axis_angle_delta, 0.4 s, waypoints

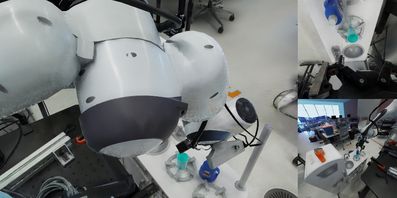R 613 19 197, -3 46 -89, -100 0 3, 85. Camera 190 -365 924, 40 62 -67, 84 -54 0

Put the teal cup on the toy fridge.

position: 0.8 -1.7 -8.3; rotation: 0.43 -0.16 0.89 9.1; gripper: 8.5
